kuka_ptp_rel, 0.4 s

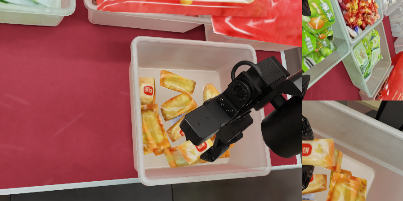R joints -42 -47 83 -134 30 59 95, 182 -129 66, -35 0 -94, 84 45 -31, 38. L joints 21 22 66 -110 -3 28 -95, 271 541 223, 70 -44 -57, -52 -85 1, 92. Camera 157 198 699, 19 -33 -92, -7 -94 33

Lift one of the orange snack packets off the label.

R: PTP_REL {A1 -3.17, A2 0.39, A3 3.44, A4 0.73, A5 -4.64, A6 1.83, A7 -3.68}
R: GRIP(33.6)
